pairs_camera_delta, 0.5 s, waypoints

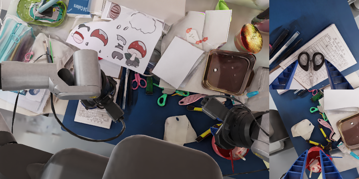R 236 101 951, -21 2 98, 61 -78 14, 29. L -108 30 1133, 6 25 97, -74 66 -13, 65. Camera 1152, 0 -18 -98

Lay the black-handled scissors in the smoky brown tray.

R: rotation rx=-0.1 ry=+0.0 rz=+0.0 grip=+1 | L: position x=+70 y=+51 z=-36 rotation rx=+0.2 ry=-1.1 rz=-7.1 grip=-6
